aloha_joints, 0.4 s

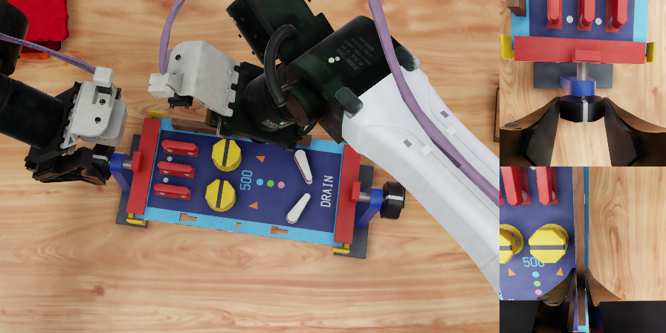R joints 37 118 107 -59 -20 -42, 345 -5 136, 6 47 -88, 99 -14 0, 9. L joints -5 110 86 -76 45 94, 317 183 110, -19 -68 -70, -98 13 13, 46. Camera 148 -1 755, 24 0 -97, 0 -100 0
[-0.090, 1.916, 1.502, -1.324, 0.780, 1.636, 0.52, 0.639, 2.062, 1.866, -1.024, -0.341, -0.730, 0.10]

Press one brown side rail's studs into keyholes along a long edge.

[-0.090, 1.916, 1.502, -1.324, 0.780, 1.636, 0.00, 0.641, 2.063, 1.809, -1.001, -0.320, -0.727, 0.00]
